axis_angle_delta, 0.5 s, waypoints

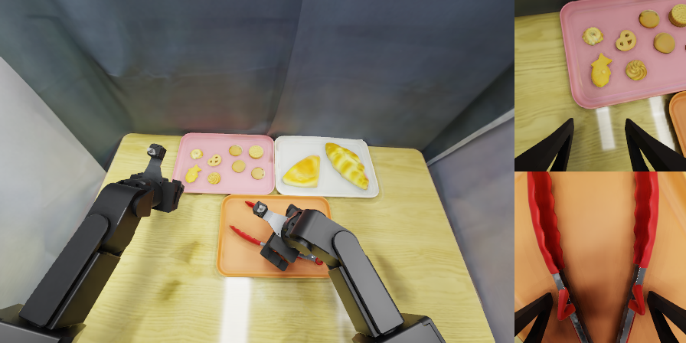R 363 -41 25, 16 24 -96, 83 -55 0, 95. L 472 232 94, 57 -14 -81, -24 -97 0, 52. Base. Camera 215 25 615, 50 -2 -86, 0 -100 2

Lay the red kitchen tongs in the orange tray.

right position: 0.1 -0.5 6.3; rotation: 0.31 -0.12 -0.94 3.9; gripper: 9.6
left position: 0.0 0.0 0.0; rotation: 0.08 -0.14 -0.99 0.1; gripper: 5.3
base: 0.0 0.0 0.0
